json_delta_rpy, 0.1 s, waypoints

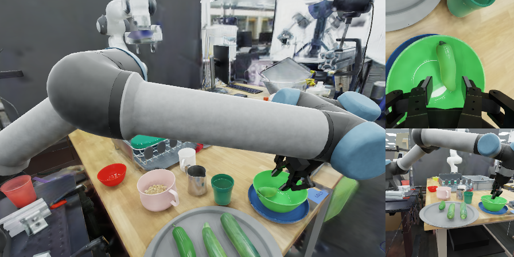R 734 -347 105, -2 43 -90, 42 82 39, 39. Camera 255 -545 506, 56 71 -42, 77 -64 -6

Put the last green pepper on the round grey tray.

{"arm": {"position": {"x": -0.5, "y": 22.1, "z": -43.1}, "rotation": {"roll": -1.9, "pitch": -0.3, "yaw": 2.2}}}
